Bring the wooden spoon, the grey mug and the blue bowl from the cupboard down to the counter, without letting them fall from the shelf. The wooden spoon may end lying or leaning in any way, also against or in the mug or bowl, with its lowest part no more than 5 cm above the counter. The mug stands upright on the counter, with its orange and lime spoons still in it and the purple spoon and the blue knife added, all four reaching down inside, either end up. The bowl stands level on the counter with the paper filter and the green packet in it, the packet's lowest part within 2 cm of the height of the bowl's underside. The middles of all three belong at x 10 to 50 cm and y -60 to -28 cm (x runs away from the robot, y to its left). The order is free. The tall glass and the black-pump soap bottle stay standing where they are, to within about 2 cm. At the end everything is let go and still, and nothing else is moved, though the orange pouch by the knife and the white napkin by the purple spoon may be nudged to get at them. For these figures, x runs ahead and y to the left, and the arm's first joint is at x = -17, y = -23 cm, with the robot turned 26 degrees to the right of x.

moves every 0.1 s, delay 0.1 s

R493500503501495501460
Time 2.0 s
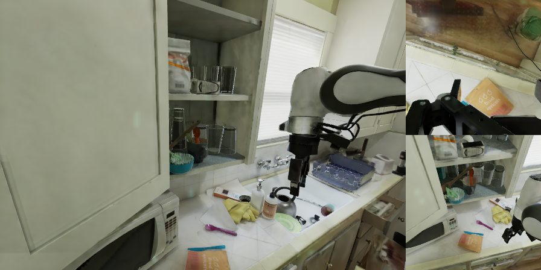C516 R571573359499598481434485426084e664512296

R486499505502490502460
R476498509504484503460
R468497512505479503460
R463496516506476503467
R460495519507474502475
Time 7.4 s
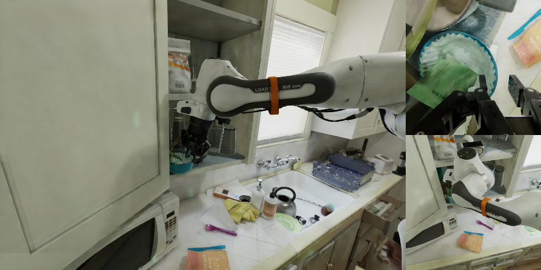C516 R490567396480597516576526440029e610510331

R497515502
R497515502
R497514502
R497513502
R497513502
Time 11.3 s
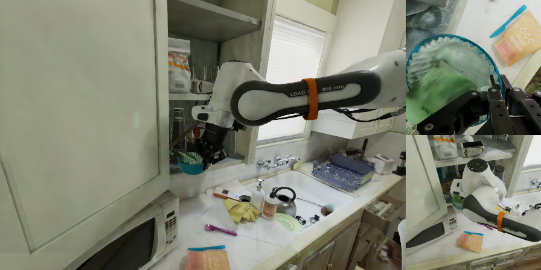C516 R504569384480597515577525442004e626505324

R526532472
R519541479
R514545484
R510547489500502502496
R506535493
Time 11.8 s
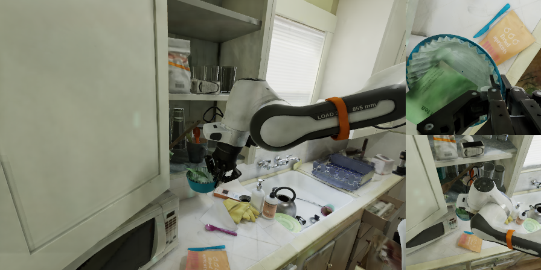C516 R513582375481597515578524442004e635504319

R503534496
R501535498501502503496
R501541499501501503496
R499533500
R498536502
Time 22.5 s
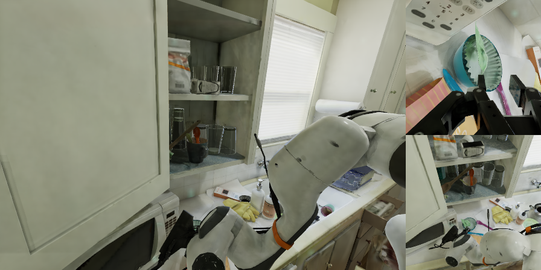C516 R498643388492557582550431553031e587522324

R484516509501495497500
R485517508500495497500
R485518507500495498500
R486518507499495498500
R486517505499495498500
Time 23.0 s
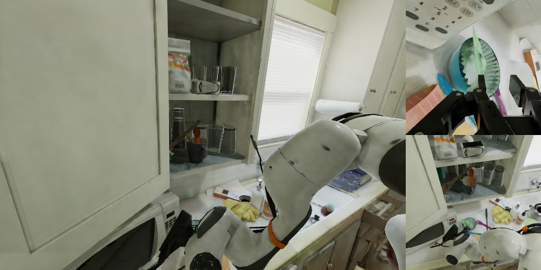C516 R498644392492555583548429551031e585524324

R486517502498496498500
R486516501498495498500
R486515500498495498500
R487515500498495498500
R487515499498495498500
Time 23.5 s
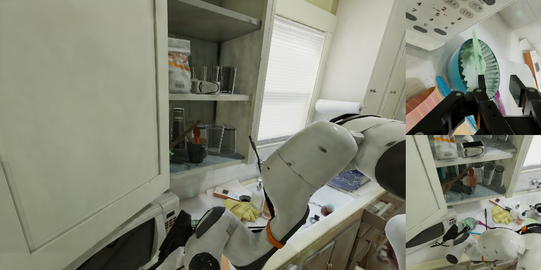C516 R497645393492555583548429551031e584525325

R489514500498496499500
R492510500
R495506500
R497501499
R499498498
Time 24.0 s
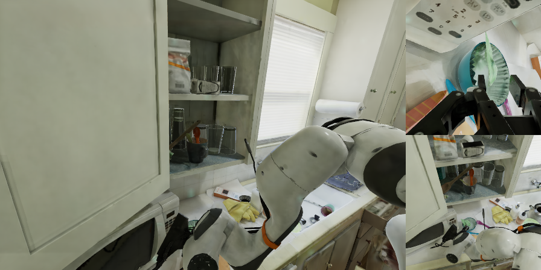C516 R494649393490556582545429554031e582527326

R501497498
R502498499
R503498499
R503498500
R503498500
R503498499
R503498499
R502498499
R503498499
R503498499
R503498499
R502499499
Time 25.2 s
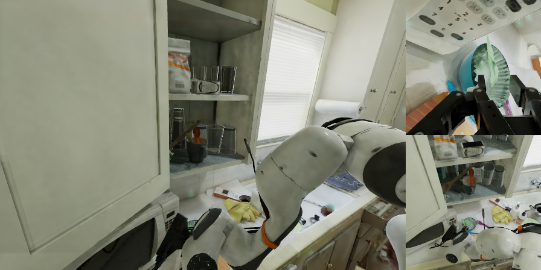C516 R494649393489556582545429555031e582527326

hold
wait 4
R500504506500499500500
R499509512500497500500
R499513517500496500500
R497517520499495500500
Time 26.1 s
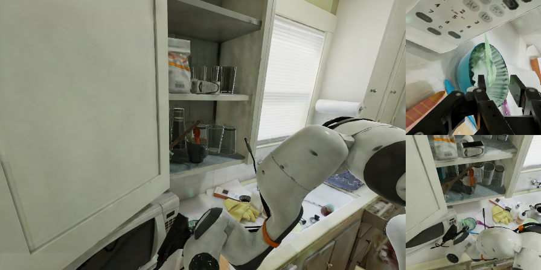C516 R494649394489556582544429555031e582527326

R496517515499497501500
R495518514
R493517512
R491516512
R489514511
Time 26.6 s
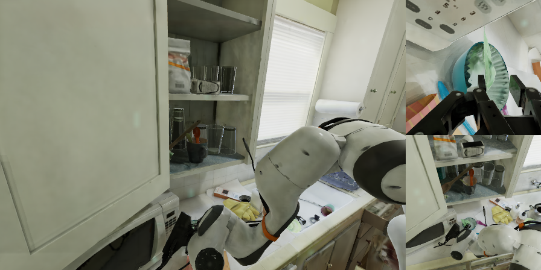C516 R496652399487556582542428556031e581528329

R488514512
R488514512
R488515512
R488514511
R488512508
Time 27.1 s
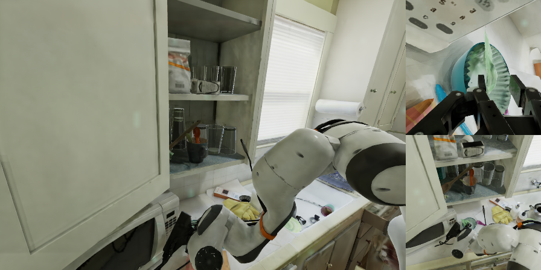C516 R496654402487556582542428556031e580529330

R489510506
R489509505
R490508505
R490507505500499501468
R491505504500499501469
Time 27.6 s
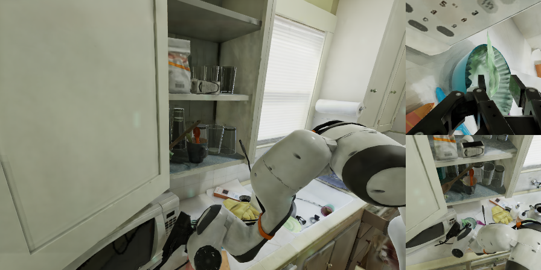C516 R495655403486556581542429556030e579530330

R494503503500499500472
R495502501500499500481
R496501500500499500490
R497501500500499500492
R497501500500500500492
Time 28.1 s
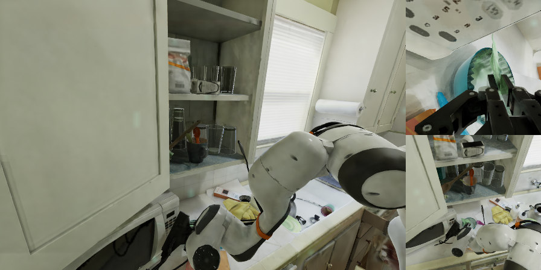C516 R493655403486557581542429557008e578532330

R497501500500500500492
R498501500
hold
hold
hold
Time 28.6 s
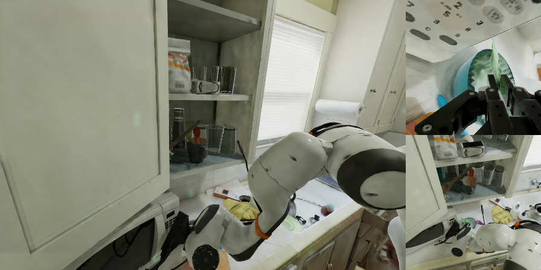C516 R493655404485556581542429557008e578532331

hold
R501492498
R501482497
R502475496499502504492
R505469495498504507492
R509469495496507511492
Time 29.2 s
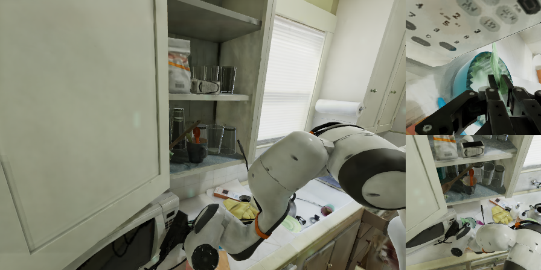C516 R491653403484556581543430557008e578531330

R514473494495510514492
R518480493493512517492
R520485492492513519492
R521489492492514521492
R521491493492515522492
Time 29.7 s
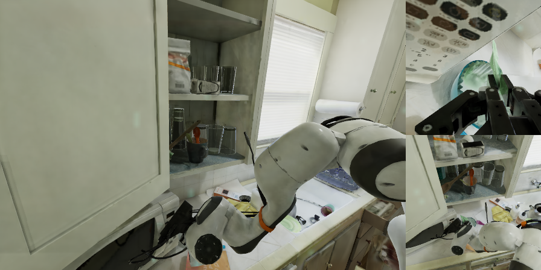C516 R491647403482557580561443555008e582527330

R520492494493515523492
R519492495493515524492
R518492495493514524492
R517491496493514524492
R517491496493514524492
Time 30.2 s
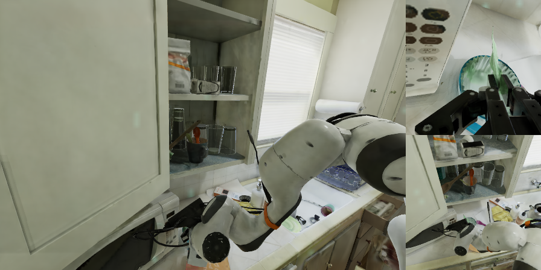C516 R494647401480559578583468545008e585525330

R517490496493514525492
R517490496493514525492
R518491496493513525492
R518491496493513524492
R518491497493514524492
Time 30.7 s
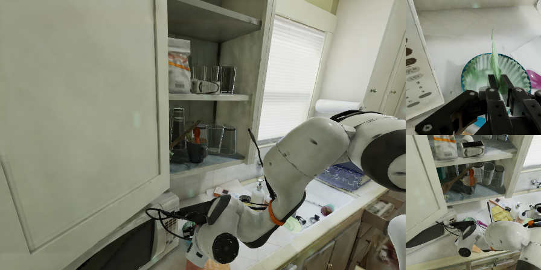C516 R497647400476558577595498532008e587523330

R517490497493514524492
R516489497493514525492
R516489496493514525492
R517490496493514525492
R516492496493513524492
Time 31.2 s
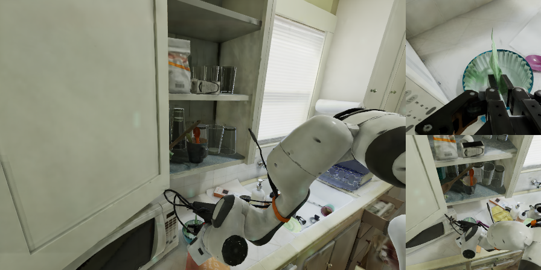C516 R499647400472557577595528514008e588522330

R516494496493513524492
R514502497495510518492
R512507497497507513492
R510509498499504508493
R507510499500503505493
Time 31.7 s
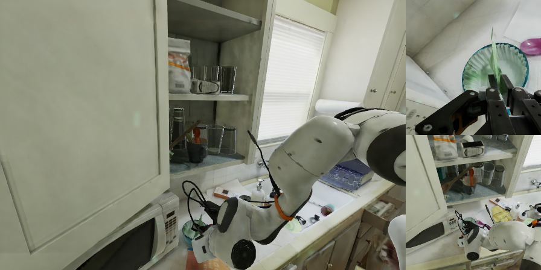C516 R502650399469556577587549499008e589522330

R506509500501502504493
R504507501501501503493
R503506502502501502493
R502505503
R501505503502501502493
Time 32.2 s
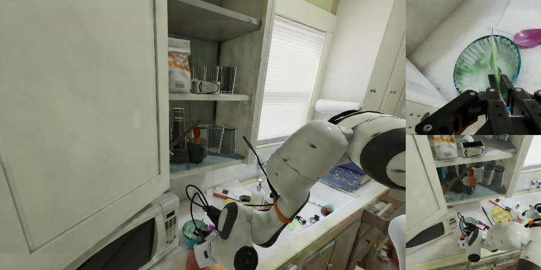C516 R504655398469557576586551497007e587523331

R500503503502501502493
R499501503
R499499502
R500498502
R500498502
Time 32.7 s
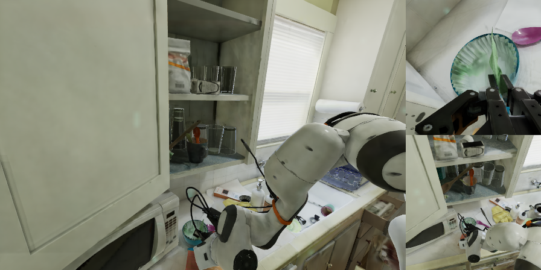C516 R504656398469556577586551497007e586524331

R500498502501500502531
R500498502501500502531
R501498502501500501529
R501498501501500501520
R501498500501500500512
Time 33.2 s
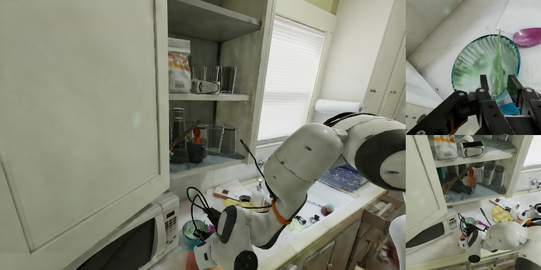C516 R504656399469555577585552497031e586524332

hold
hold
hold
R502499499
R502499499
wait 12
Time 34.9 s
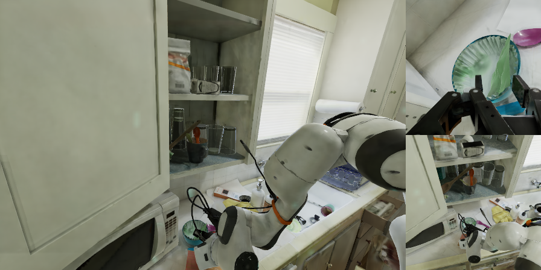C516 R504656399468555578585552498038e586524331

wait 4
R503495494
R506489486
R511479475
R515471466
R510454469500500503500
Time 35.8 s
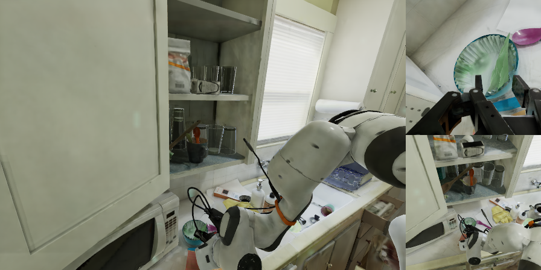C516 R505653395468555578585552498038e589522330

R505439476500499505500
R498428487501498508500
R494422496502497510500
R491421500502496511500
R489423501503496511500
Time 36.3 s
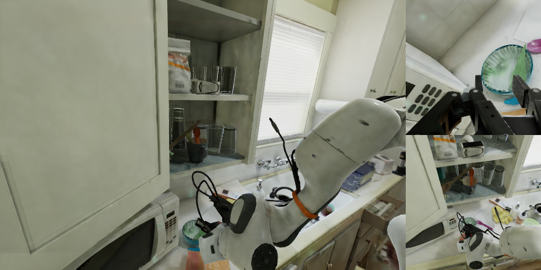C516 R503628388461549578580560502038e606511326

R488424503503495511500
R486425504503494511500
R485425505503494511500
R485425506503493511500
R482425508503493511500
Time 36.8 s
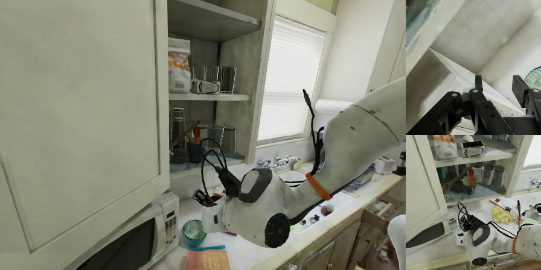C516 R498602389452540578571570508038e620506324

R479425510504493511500
R475427516504493511500
R472430522504494510500
R466438533505494509500
R460445542505495508500
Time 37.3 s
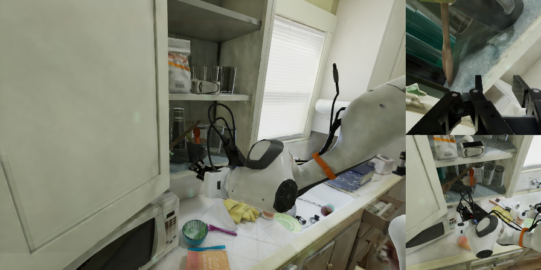C516 R493574393443528577559579515038e630505323

R457463543504496506500
R456481539502497504500
R456495533501497503500
R459502527500497502500
R466505520500497502500
